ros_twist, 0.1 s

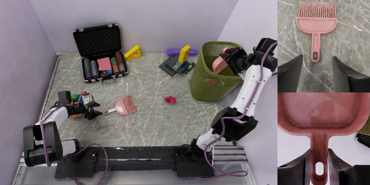R 389 -427 368, 74 7 -67, -48 75 -45, 26. L 235 202 93, 34 -87 -35, -93 -37 1, 52. Camera -180 9 947, 52 -3 -85, -2 -100 3

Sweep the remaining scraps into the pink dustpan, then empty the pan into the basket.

right_twist: {linear: {x: -0.004, y: 0.002, z: 0.007}, angular: {x: 0.00, y: 0.00, z: 0.00}}
right_gripper: {position: 0.000}
left_twist: {linear: {x: 0.000, y: 0.000, z: 0.000}, angular: {x: 0.00, y: 0.00, z: 0.00}}
left_gripper: {position: 0.053}
